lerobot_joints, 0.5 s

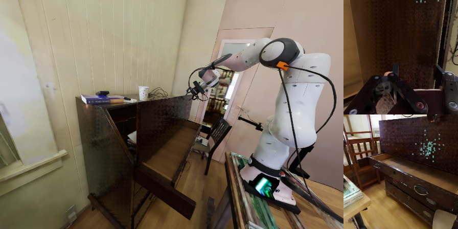R joints -13 7 -28 -114 48 144 21, 568 -402 310, 62 -2 -79, 79 -5 62, 62. Camera 348 584 438, 32 -89 -32, -91 -39 16
{"j1.pos": -12.7, "j2.pos": 7.1, "j3.pos": -28.3, "j4.pos": -113.9, "j5.pos": 48.1, "j6.pos": 143.9, "j7.pos": 20.7, "grip.pos": 70}

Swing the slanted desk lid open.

{"j1.pos": -13.2, "j2.pos": 0.5, "j3.pos": -29.4, "j4.pos": -121.5, "j5.pos": 49.8, "j6.pos": 145.9, "j7.pos": 15.0, "grip.pos": 67}
